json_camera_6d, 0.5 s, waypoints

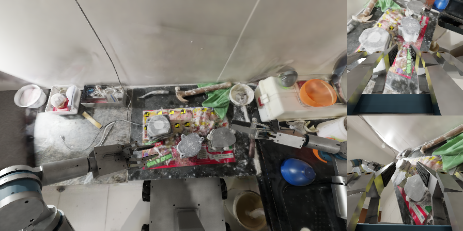R 244 36 568, -93 -22 29, 34 -26 90, 52. L -82 139 548, 62 4 78, 42 83 -37, 30. Camera 683, 0 -34 -94
{"right": {"position": [0.244, 0.036, 0.568], "rotation": [0.121, -0.940, -0.319, 0.342, -0.262, 0.902], "gripper": 0.052}, "left": {"position": [-0.082, 0.139, 0.548], "rotation": [0.662, -0.558, -0.501, 0.416, 0.829, -0.374], "gripper": 0.030}}

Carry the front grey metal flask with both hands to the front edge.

{"right": {"position": [0.199, 0.065, 0.570], "rotation": [-0.462, -0.638, -0.616, 0.192, -0.750, 0.633], "gripper": 0.068}, "left": {"position": [-0.040, 0.135, 0.558], "rotation": [0.645, -0.446, -0.620, 0.297, 0.894, -0.335], "gripper": 0.028}}
